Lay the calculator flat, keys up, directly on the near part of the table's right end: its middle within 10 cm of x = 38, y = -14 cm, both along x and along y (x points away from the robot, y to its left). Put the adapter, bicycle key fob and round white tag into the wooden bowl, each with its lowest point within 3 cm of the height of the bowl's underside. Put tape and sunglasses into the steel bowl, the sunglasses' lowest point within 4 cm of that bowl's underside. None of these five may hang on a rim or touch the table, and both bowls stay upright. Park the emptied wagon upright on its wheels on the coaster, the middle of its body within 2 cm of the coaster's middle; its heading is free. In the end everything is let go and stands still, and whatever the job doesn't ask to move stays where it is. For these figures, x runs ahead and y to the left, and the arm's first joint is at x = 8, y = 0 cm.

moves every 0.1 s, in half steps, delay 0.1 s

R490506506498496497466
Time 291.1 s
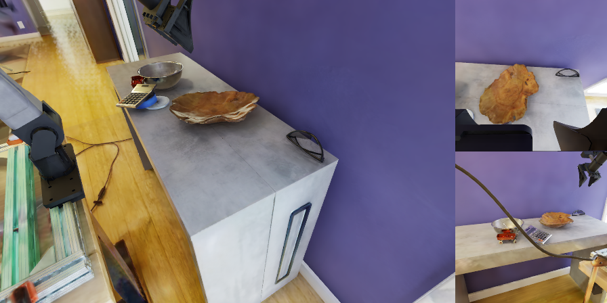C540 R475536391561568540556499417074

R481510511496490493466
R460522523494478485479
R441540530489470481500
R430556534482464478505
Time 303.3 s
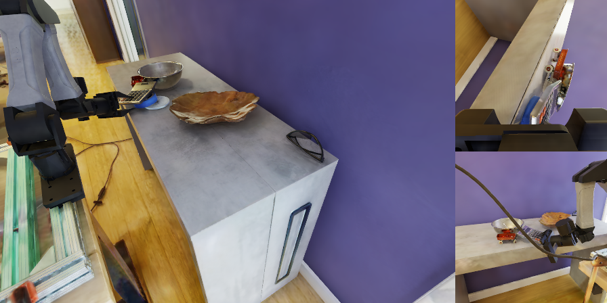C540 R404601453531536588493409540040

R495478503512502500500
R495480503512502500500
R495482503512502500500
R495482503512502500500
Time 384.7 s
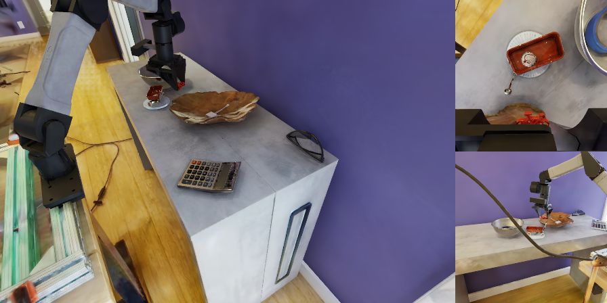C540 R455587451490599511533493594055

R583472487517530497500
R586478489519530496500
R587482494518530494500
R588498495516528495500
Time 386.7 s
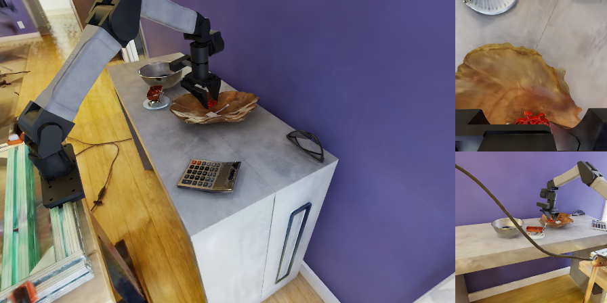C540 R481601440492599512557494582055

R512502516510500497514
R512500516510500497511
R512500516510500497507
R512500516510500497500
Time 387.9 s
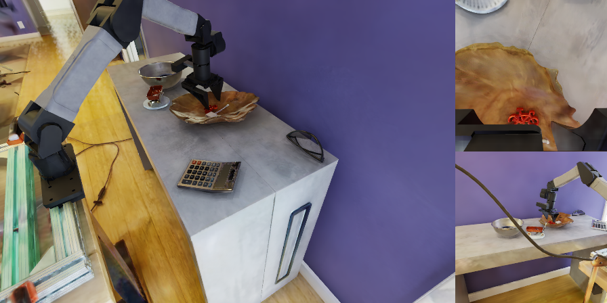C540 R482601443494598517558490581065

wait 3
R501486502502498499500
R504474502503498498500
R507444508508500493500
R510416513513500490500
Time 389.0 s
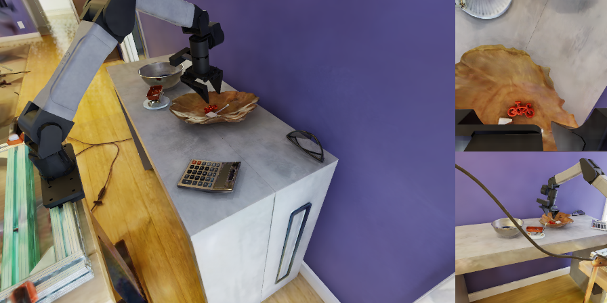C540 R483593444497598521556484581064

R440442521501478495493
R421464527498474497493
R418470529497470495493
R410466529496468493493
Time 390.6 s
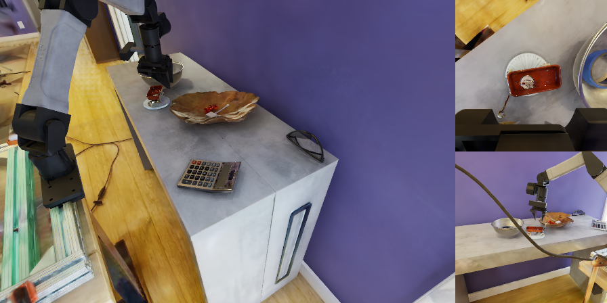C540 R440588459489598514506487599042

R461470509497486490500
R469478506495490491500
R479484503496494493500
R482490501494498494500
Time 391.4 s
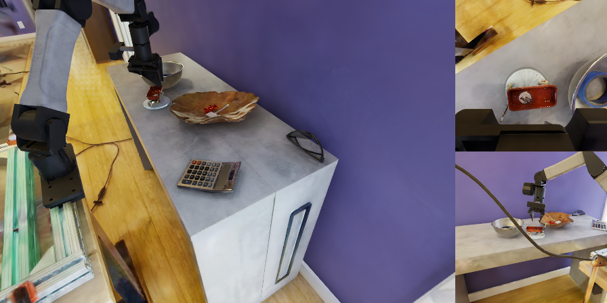C540 R431588462489599512497488599042

R483514494490502494500
R489510493490502494500
R493506492491504496500
R496500493493504495500
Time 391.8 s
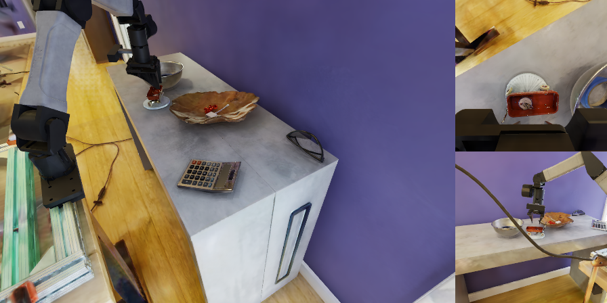C540 R429590462489599510496490599042

R497496495494504494500
R497496495494504494500
R497496495494504494500
R497496495495502496500
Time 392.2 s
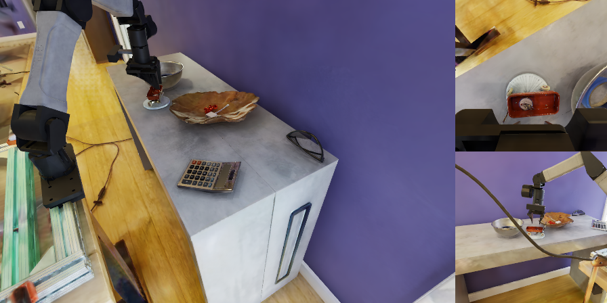C540 R429590462490599509497491600042

R497500495495502496500
R500502496
R502502496
hold
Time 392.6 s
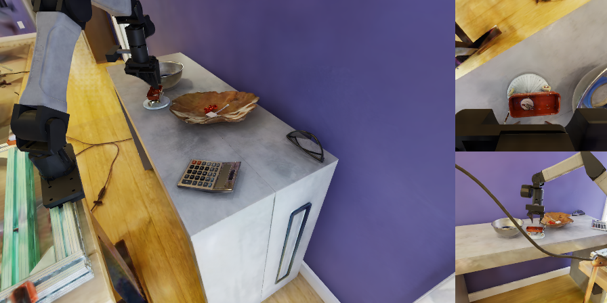C540 R429590461492599507498493600042

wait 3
R490502503501498502500
R481506504498496501500
R477514504
R474520503495496503500
R483526498494498501500
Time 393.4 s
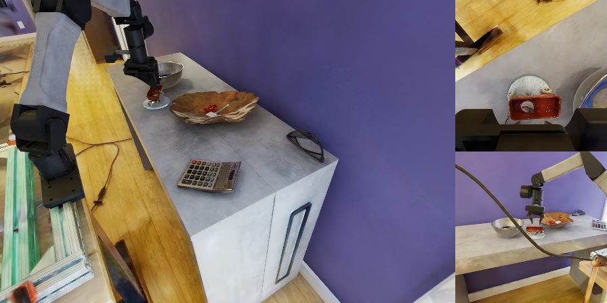C540 R427591461492599506496494600042

R493528495492498502500
R498526492494500501500
R499524491494500501500
R500516496
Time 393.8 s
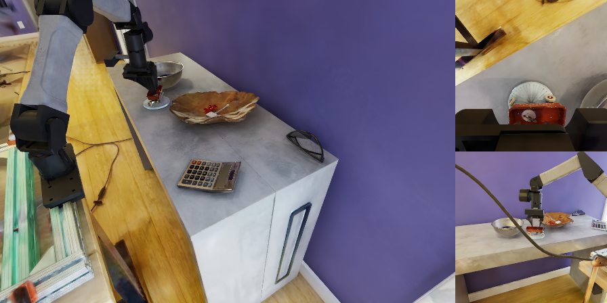C540 R426595460491600502495498600042

R501512497
R499508498
R499510498
R500512496498500501500
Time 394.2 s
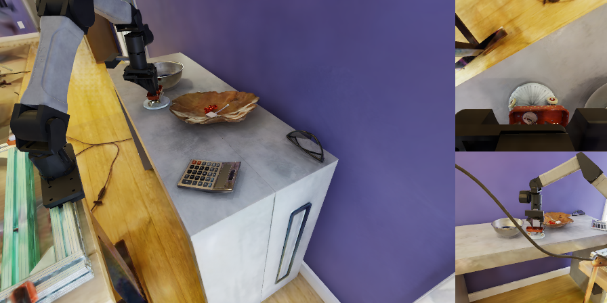C540 R426596460491600501495499600042

R500516496497500502500
R499522494
R498526492495500503500
R499524494
R499518494
R500512496
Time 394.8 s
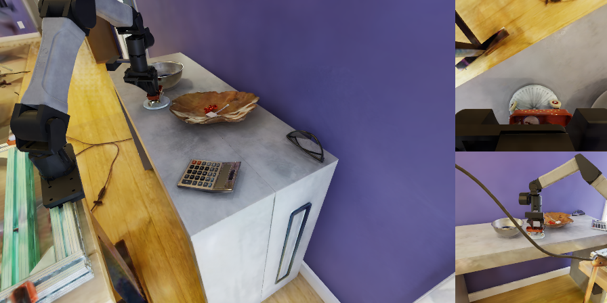C540 R425599459491600499495501600042

R501510497
R501510497
R501510497
R501510497
R501510497
R501510497
R501510497
R501510497
R501508497
R499508498
R498508497
R498508497498500501495
R498508497498500501495
R498508497498500501493
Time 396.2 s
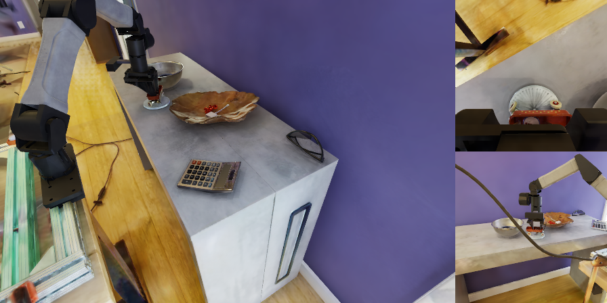C540 R426599460491600500495499600034

R498508492496500500493
R498508492496500500495
R498508489494500501493
R499508487494500501493
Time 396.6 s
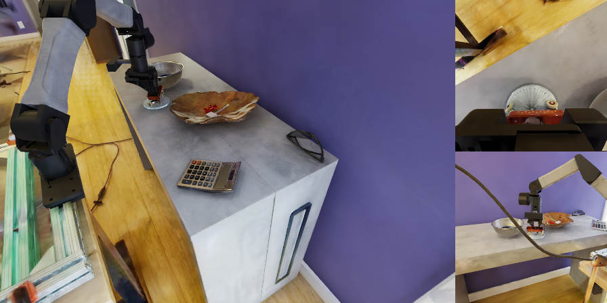C540 R426599460491600501495499600028

R497508488494500501495
R496508489494500501493
R498506489494500501495
R499506491496500500495
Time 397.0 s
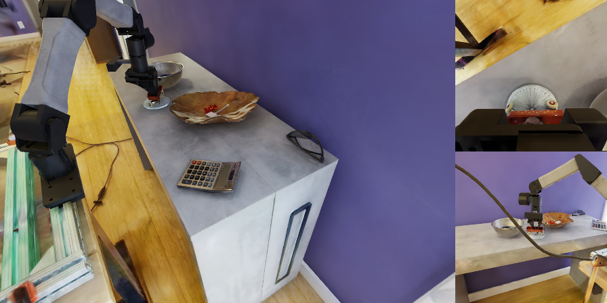C540 R426599460491600501495499600027

R500498496498500501507
R499490498
R499474503504500500500
R500458507509500499500
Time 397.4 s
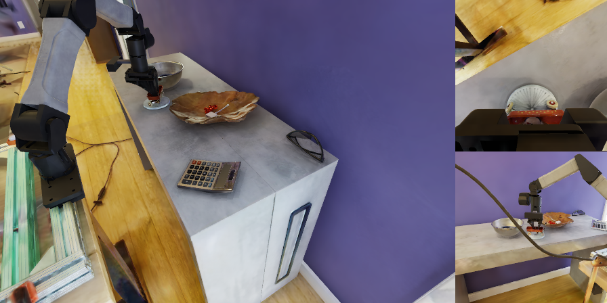C540 R426599460491600501495499600027

R500440512512500497500
R503422517517500497500
R503396521523500496500
R504370528530500496500
R504372530530500496500
R505380536530500496500
R505398536528500496500
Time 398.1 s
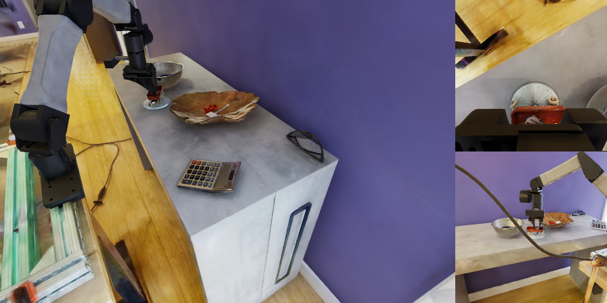C540 R425593459491600502495498600027

R505414532524500498500
R505416532526500497500
R506416534526500497500
R503418533524500498500
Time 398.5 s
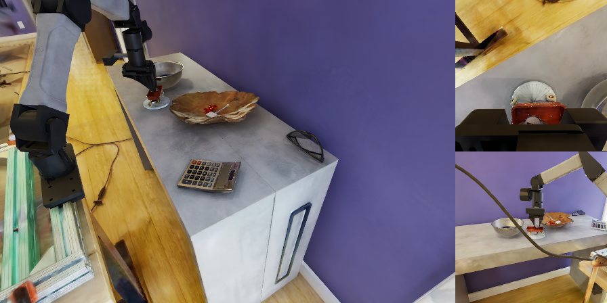C540 R425592459491600503495497600027

R504430530521500497500
R502452524515500498500
R501474518511500498500
R501492509
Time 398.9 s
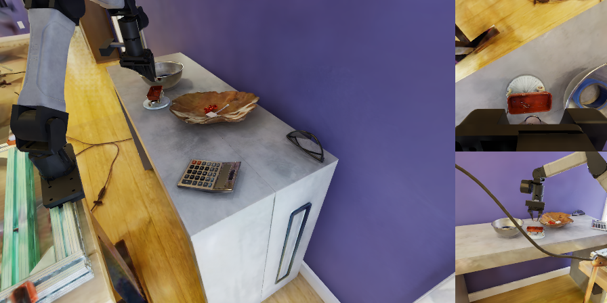C540 R426583462493599511495489599027

R500502504
R500502504
R500502504
R500502504
hold
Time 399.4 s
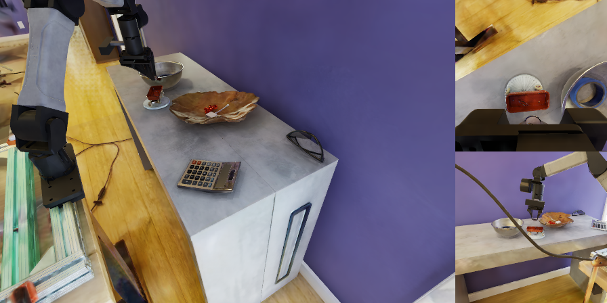C540 R426582463493599512495487599027

hold
hold
R499504498
R498504497
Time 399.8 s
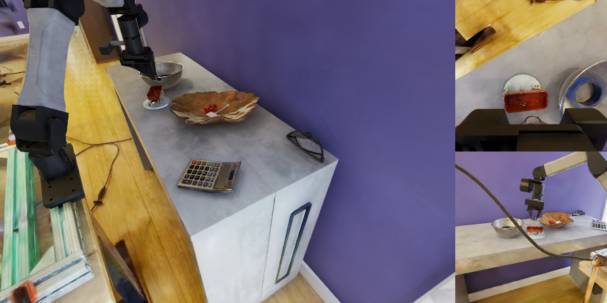C540 R426582464493599513495486599027

R500504496
R507502492498506501500
R516502488498512504500
R530498480500524507500
R547494473502536511500
R560492468503548512500
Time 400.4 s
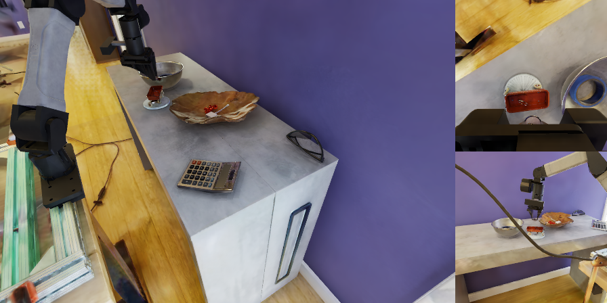C540 R428583462492599513501487599027

R563488466505552513500
R558492469507554512500
R551496468507554512500
R547500470506556510500
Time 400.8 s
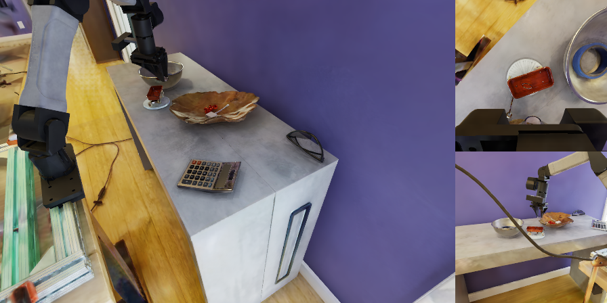C540 R439581457491598517527486595027

R547502470506556510500
R549502469505558509500
R549502469505558509500
R549502469506558506500
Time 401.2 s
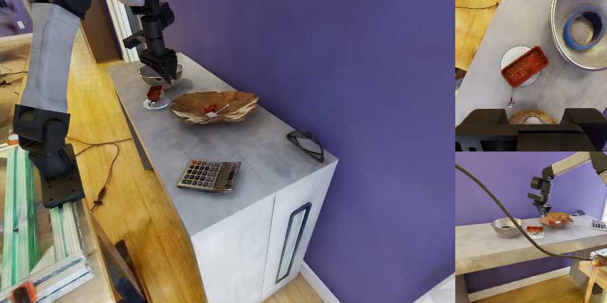C540 R448582451494597522556486582027

R548502467506558506500
R548504467506558506500
R551502468505558504500
R553504467505558504500
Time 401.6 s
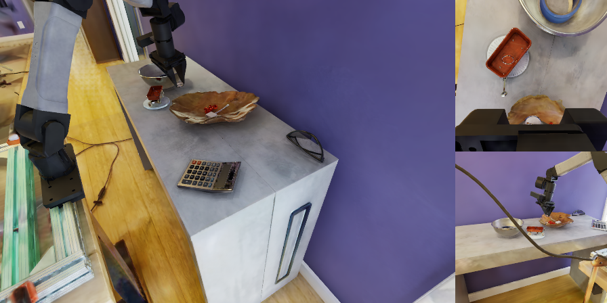C540 R456583446497597525577486562027

R554504466505558504500
R557508462504558502500
R559508461502560503500
R563518461501558502500
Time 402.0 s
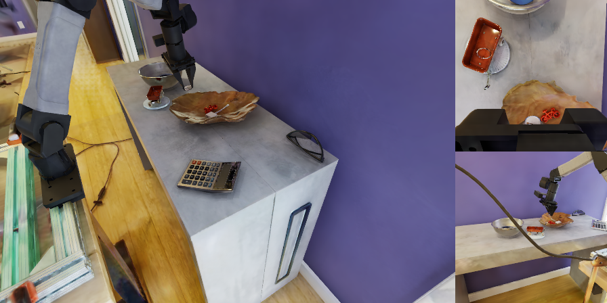C540 R464584441501596528592488538027

R566526462501558502500
R560546468500544500500
R549562474496530500500
R536572479493518500500
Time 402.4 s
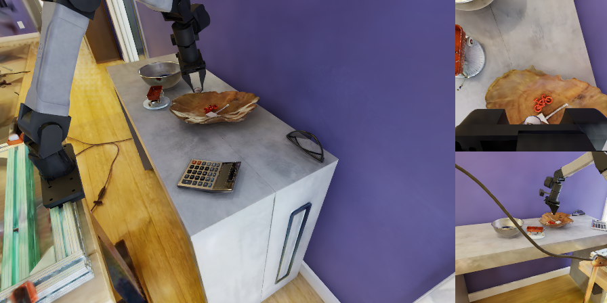C540 R474585436508595531598487515027

R520578483489510502500
R511584482487506505500
R506584478483504507500
R505578476485504506500
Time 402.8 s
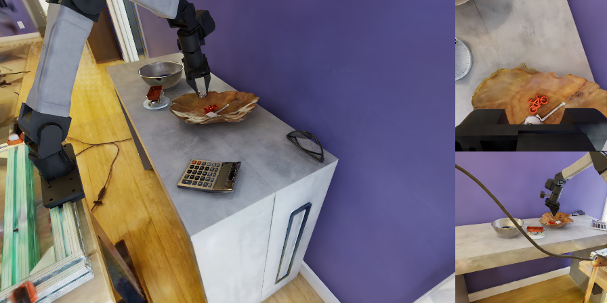C540 R476589437509595531598487512027

R505566476484504505500
R504560479486502504500
R501560478487502505500
R501564478485502506500
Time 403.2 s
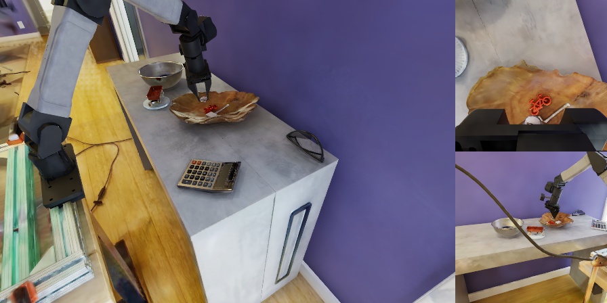C540 R476592436508595530599488512027

R499566475483502507500
R499564475483502507500
R499556478484502505500
R501548478486502504500
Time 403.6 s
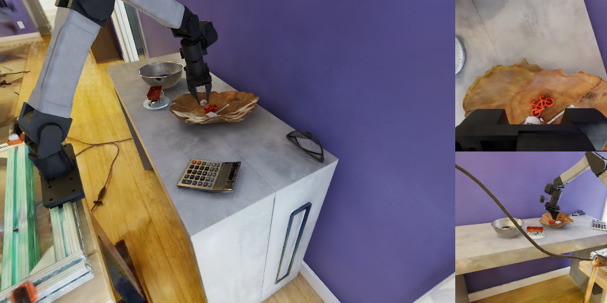C540 R476595435506596528599490512027

R502544480488502503514
R502544480488502503513
R502544480488502503509
R502540483489502502500
